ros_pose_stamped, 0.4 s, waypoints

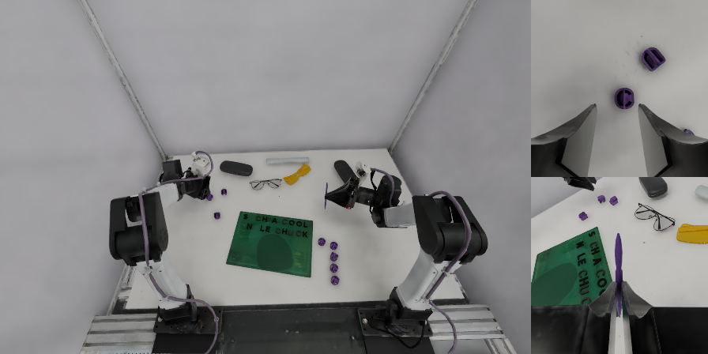R 376 -156 139, 38 92 -4, 87 -37 -31, 6. L 456 330 75, 69 -34 -64, -48 -88 -4, 45. Camera -115 52 825, 64 3 -76, 1 -100 -3
right_pose: {position: {x: 0.3756, y: -0.1558, z: 0.1391}, orientation: {x: -0.656, y: -0.302, z: -0.506, w: 0.472}}
right_gripper: {position: 0.0064}
left_pose: {position: {x: 0.4564, y: 0.3304, z: 0.0749}, orientation: {x: 0.875, y: -0.231, z: 0.418, w: 0.086}}
left_gripper: {position: 0.0450}

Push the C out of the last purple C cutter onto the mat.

right_pose: {position: {x: 0.3758, y: -0.1557, z: 0.1390}, orientation: {x: -0.656, y: -0.302, z: -0.506, w: 0.472}}
right_gripper: {position: 0.0000}
left_pose: {position: {x: 0.4572, y: 0.3250, z: 0.0461}, orientation: {x: 0.871, y: -0.238, z: 0.415, w: 0.114}}
left_gripper: {position: 0.0455}
